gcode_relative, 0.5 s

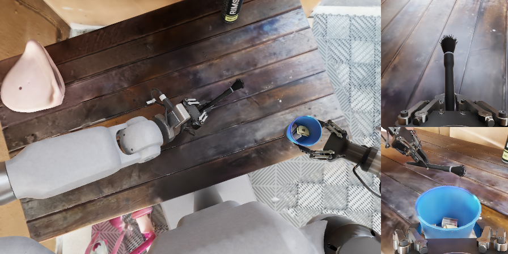R 186 -334 71, 64 56 -53, 66 -75 0, 75. L 356 -117 34, 19 -68 -71, -97 -25 -1, 15. Camera 239 -29 800, 9 -1 -100, -33 -94 -2

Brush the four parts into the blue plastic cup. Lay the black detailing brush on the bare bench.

T1 G91 G1 X0.0 Y0.0 Z-21.4 A0.0 B0.1 C0.1 S33.3
T2 G91 G1 X0.4 Y0.3 Z-21.2 A0.1 B0.0 C0.0 S0.0
